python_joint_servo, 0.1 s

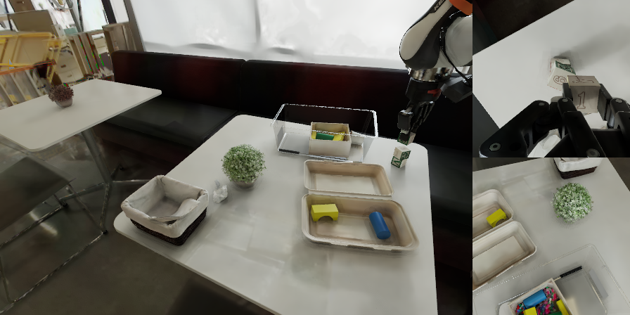R joints -19 7 -27 -143 8 149 -36, 328 -341 119, 1 0 -100, 29 96 1, 30. Camera 270 464 523, 56 -61 -56, -77 -64 -8
arm.servo_j([-0.331, 0.114, -0.464, -2.492, 0.131, 2.606, -0.620])
arm.gripper.move(0.030)

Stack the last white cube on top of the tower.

arm.servo_j([-0.351, 0.191, -0.458, -2.450, 0.182, 2.623, -0.684])
arm.gripper.move(0.000)
